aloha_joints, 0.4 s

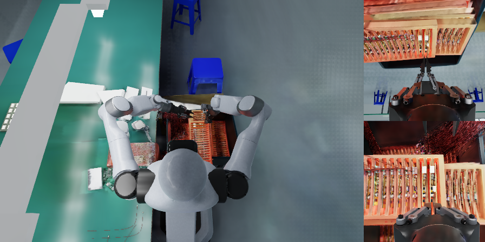R joints -139 -67 58 75 66 -11 -38, 527 -182 -77, 2 17 -98, 100 -1 2, 6. L joints 145 71 -67 -71 89 22 -38, 531 -84 40, 0 -84 -54, 100 0 0, 30. Camera -143 10 1265, 46 -1 -89, -1 -100 1
[2.533, 1.232, -1.175, -1.233, 1.559, 0.376, -0.663, 0.33, -2.426, -1.177, 1.016, 1.300, 1.146, -0.189, -0.667, 0.07]

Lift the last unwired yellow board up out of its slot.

[2.533, 1.232, -1.175, -1.233, 1.559, 0.376, -0.663, 0.33, -2.431, -1.182, 1.021, 1.284, 1.144, -0.182, -0.662, 0.06]
